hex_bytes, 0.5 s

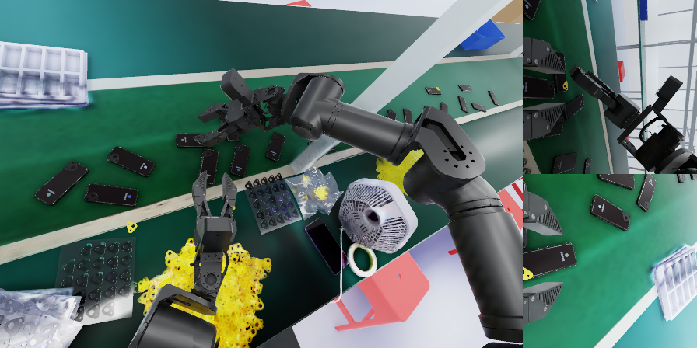R 43 618 417, -62 78 5, 8 0 100, 67. L 88 567 251, -3 25 97, 100 0 3, 42. Camera 691, 31 85 42, 94 -34 0

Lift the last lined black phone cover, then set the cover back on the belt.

81F7D081083E8157D460C8168038238157FE7FC9B7
